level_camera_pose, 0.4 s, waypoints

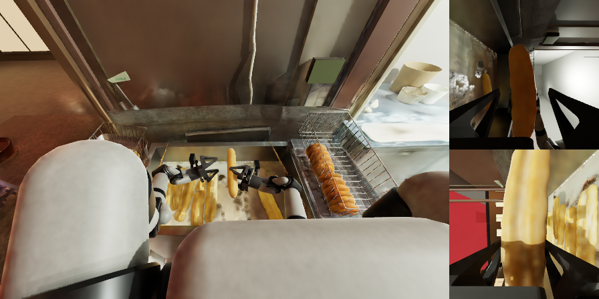R 23 598 408, -91 1 42, 1 100 -1, 68. L -52 598 457, 90 0 43, 0 -100 1, 88. Base. Camera 841, -1 73 68, 100 2 0
R506649352409501542501600499068 L487649364590500543500400501088 B500500500

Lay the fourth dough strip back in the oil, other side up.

R506649352409501542501600499065 L493652364591504542501400507090
